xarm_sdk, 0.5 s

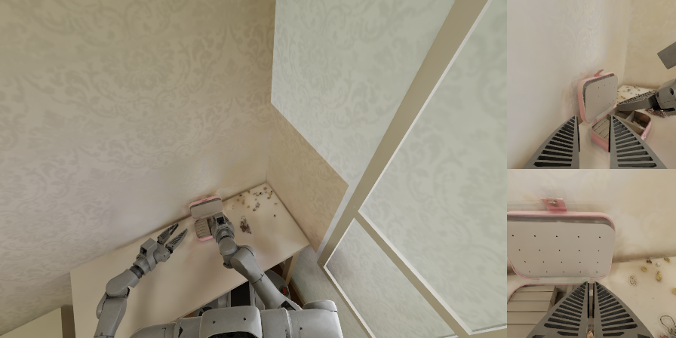R 567 85 48, 81 19 -56, 23 -97 0, 6. L 481 254 112, 79 -56 -24, -57 -82 0, 46. Camera -80 -51 1214, 63 -4 -78, -8 -100 -1
right.set_servo_cartesian([567.4, 84.7, 48.2, 179.5, -56.0, 14.0])
right.set_gripper_position(44)
left.set_servo_cartesian([481.0, 253.9, 112.0, 179.8, -75.9, -34.9])
left.set_gripper_position(329)

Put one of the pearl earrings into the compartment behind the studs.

right.set_servo_cartesian([571.1, 88.9, 36.4, 179.7, -55.4, 13.9])
right.set_gripper_position(24)
left.set_servo_cartesian([481.2, 254.0, 111.9, 179.4, -75.9, -34.4])
left.set_gripper_position(337)
